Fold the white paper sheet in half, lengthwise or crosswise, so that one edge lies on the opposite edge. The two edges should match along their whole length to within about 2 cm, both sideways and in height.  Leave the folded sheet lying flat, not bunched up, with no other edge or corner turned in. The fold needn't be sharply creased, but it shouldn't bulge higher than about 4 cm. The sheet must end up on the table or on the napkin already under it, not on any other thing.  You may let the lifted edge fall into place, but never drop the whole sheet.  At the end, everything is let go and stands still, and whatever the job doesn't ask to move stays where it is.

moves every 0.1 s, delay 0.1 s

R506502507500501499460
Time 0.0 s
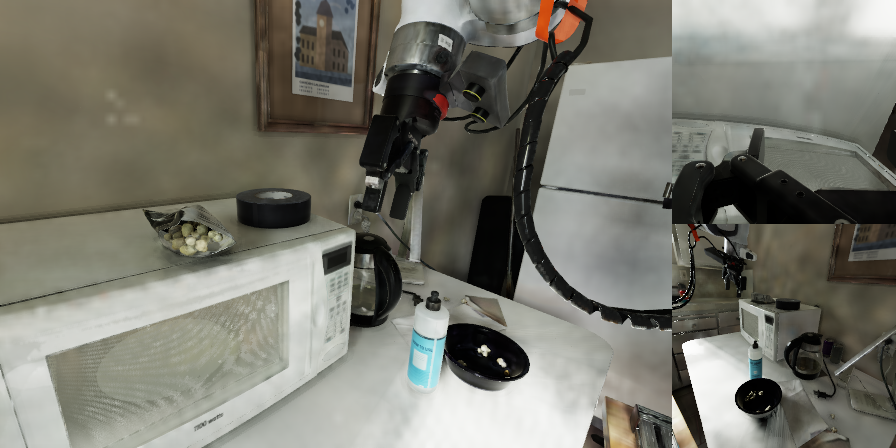C517 R514525345481595477449470420089e629444299

R512503514501502499460
R525506530502504498460
R536509543503506497460
R550511557504507496460
R559513565504508495469
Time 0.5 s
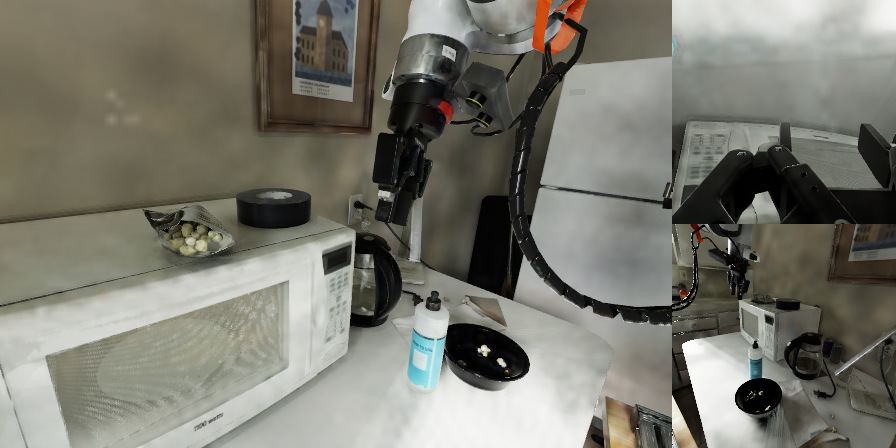C517 R521528355482596479443473422043e629444299

R565514569504509495480
R567515569504509494491
R566517569504509494500
R564520569505509494500
R562524570505509494500
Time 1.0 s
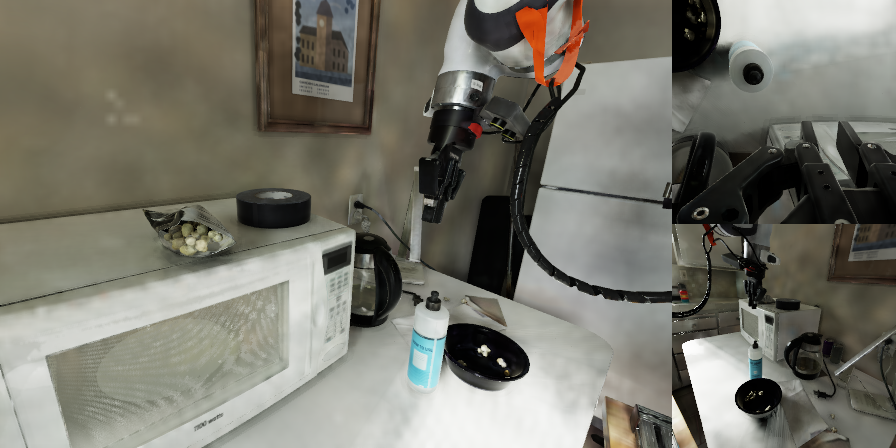C517 R542533379485598485433479429023e630444300

R560528571505509494500
R558531572505508494500
R557533574505508493500
R556534575505509493500
R556535576505509493500
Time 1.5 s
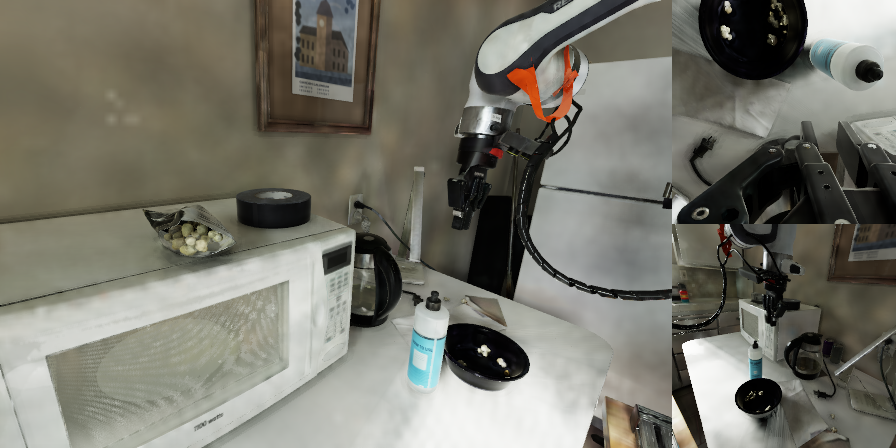C517 R565543403490599492423487438023e625444307

R554535574504508493500
R552535572504508493500
R545530564504507493500
R538527556504506494500
R527519544503504495500
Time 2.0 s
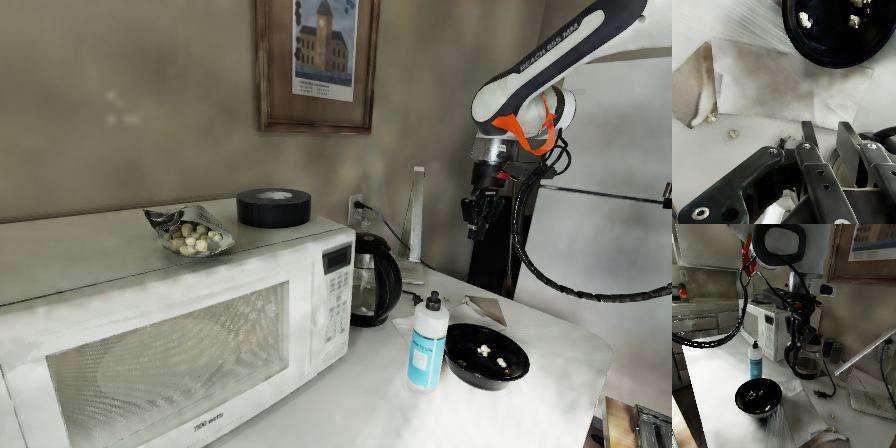C517 R585556426496600497415495448023e617446320

R520514535502502496500
R511506524
R505501516
R502498511
R501497508
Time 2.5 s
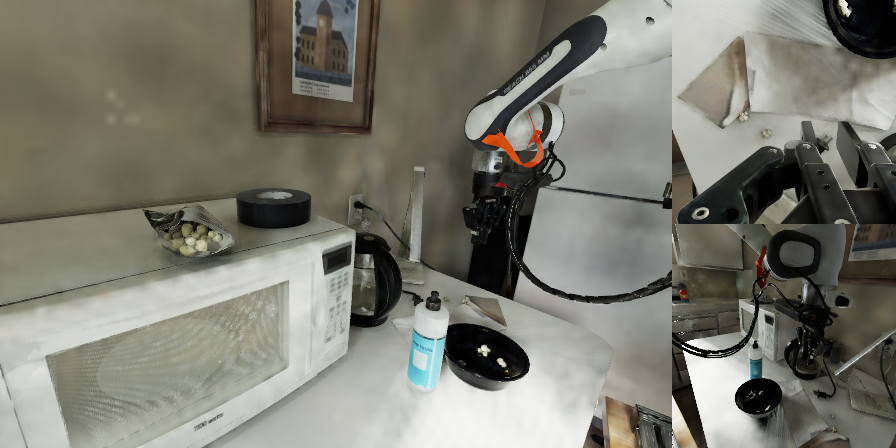C517 R591562435501600499413500450023e612448327

R501497507
R501498506
R501498506
R501500504
R500500502
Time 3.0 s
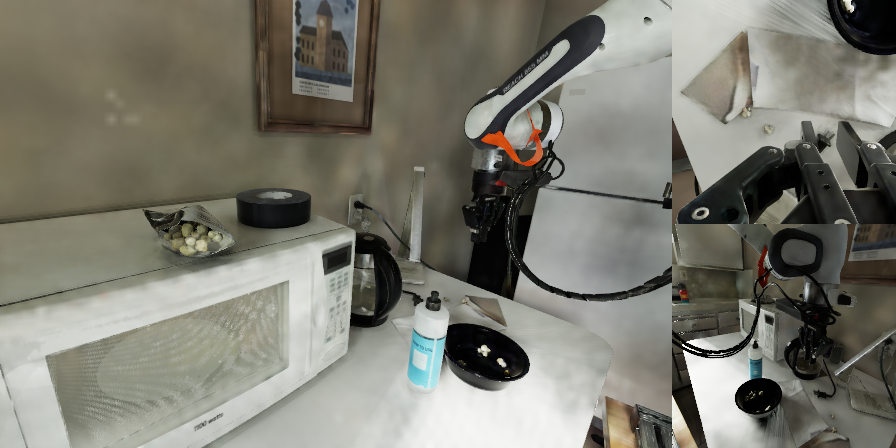C517 R591561436501600500414501450023e612448328

hold
hold
hold
hold
hold
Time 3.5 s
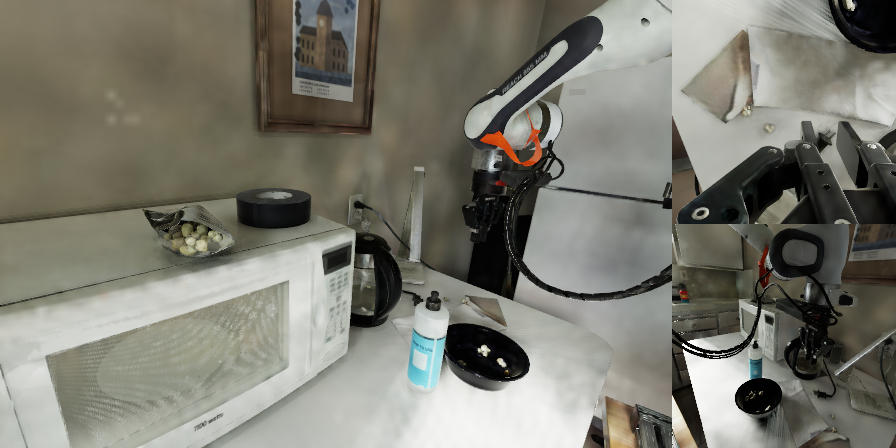C517 R591561437501600499414500450023e611449329

R505508501
R510517503
R519535507500498500500
R526550509
R532568511500497500500
R535578512500497499500
R534585511500496499500
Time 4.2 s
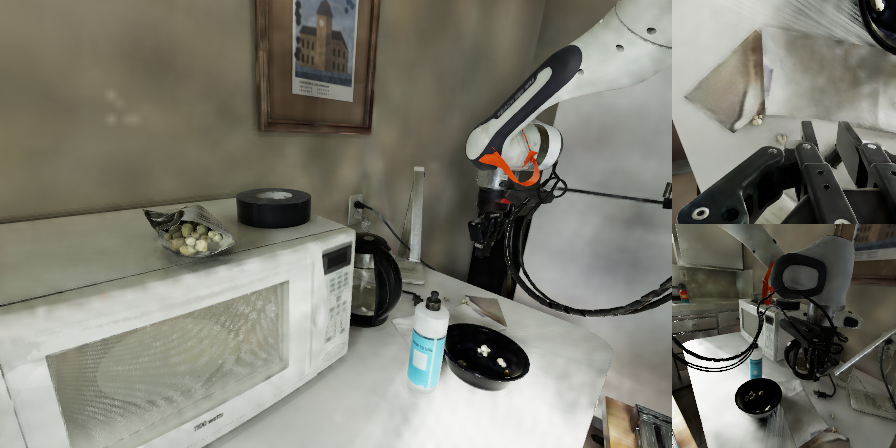C517 R598575440499600500415499448023e608452336

R531588511500496499500
R522584509500497500500
R515578507
R507565507
R500554506
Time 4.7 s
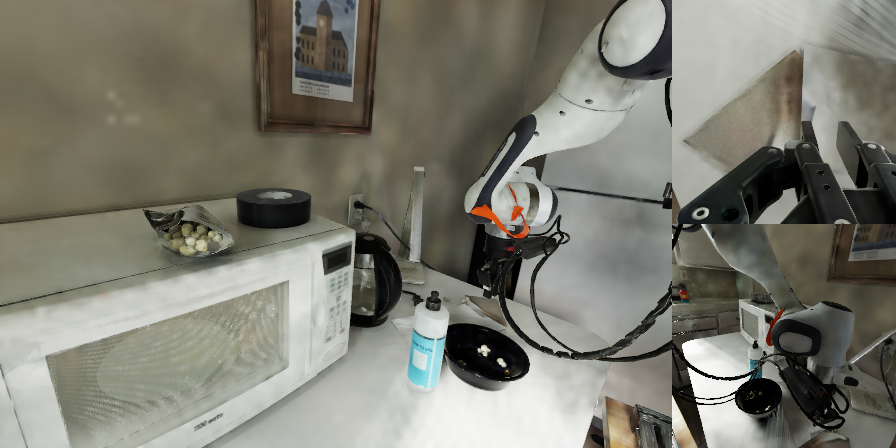C517 R610605442500600499416500446023e602464353

R497539506
R495528505
R495515505
R496506504
R496500503
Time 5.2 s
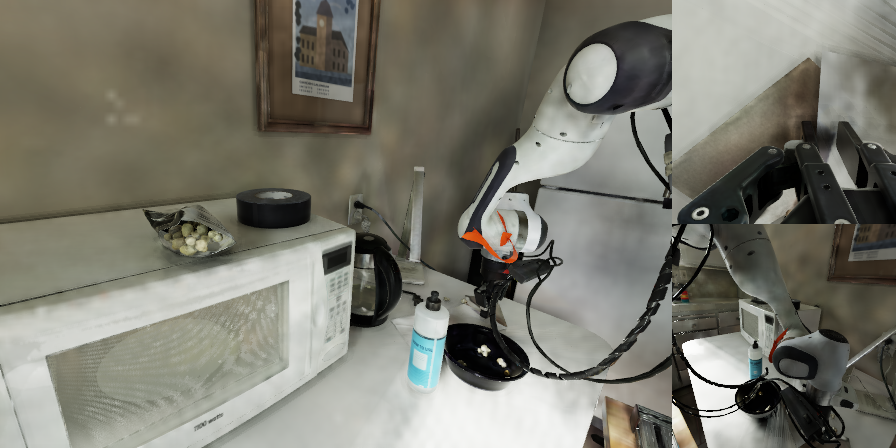C517 R610619443501600499416500445023e600472361

R496498502
R496498501
R496499500
R496499499
R497499499
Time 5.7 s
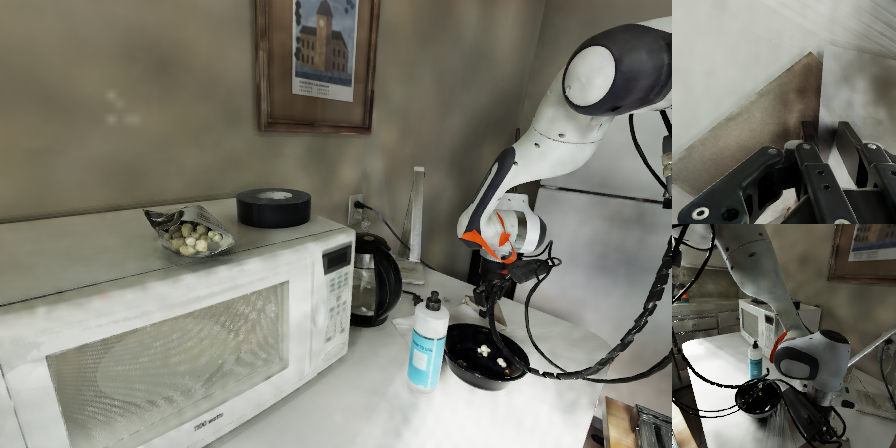C517 R610619444500600499416500445023e600472361

R499498499
R500498499
R500498499
R500498499
R499498498
R499498498
R499498498
R500498498
R500499498
R500499498
R500500498
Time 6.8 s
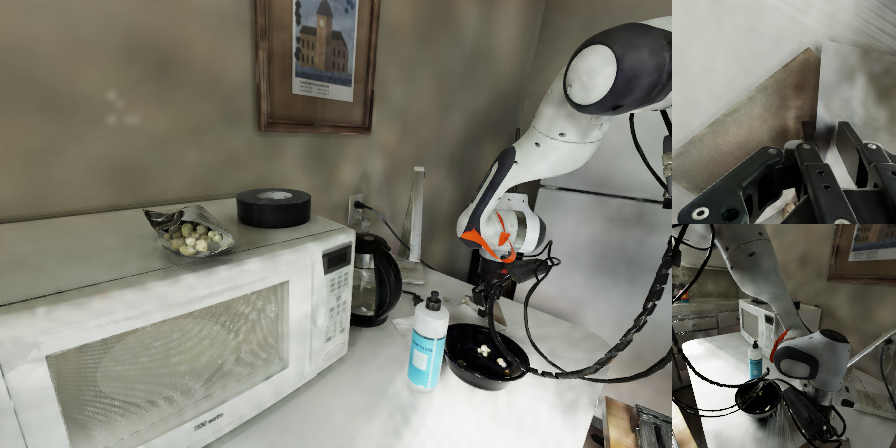C517 R609619444500600500417500445023e601472361

R500500498
hold
hold
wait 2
R500500500500500499477
R500500500500500499477
